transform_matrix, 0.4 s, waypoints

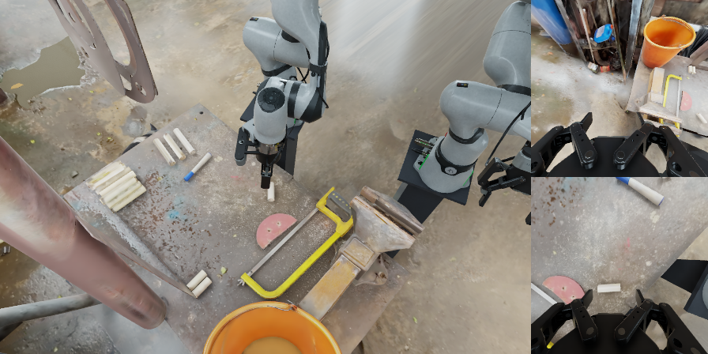R 298 -213 76, 2 -3 -100, -94 -35 -1, 89. L 348 358 396, 47 0 -88, -2 -100 -1, 90. Camera 876 62 1100, -47 -23 -85, -44 90 0
right matrix: 0.353 -0.935 0.024 0.298 -0.935 -0.354 -0.026 -0.213 0.033 -0.013 -0.999 0.076; gripper: 0.089
left matrix: 0.884 -0.022 0.466 0.348 -0.026 -1.000 0.001 0.358 0.466 -0.013 -0.885 0.396; gripper: 0.090

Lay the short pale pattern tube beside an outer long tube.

right matrix: 0.369 -0.929 -0.005 0.311 -0.929 -0.369 0.002 -0.186 -0.004 0.004 -1.000 0.055; gripper: 0.088
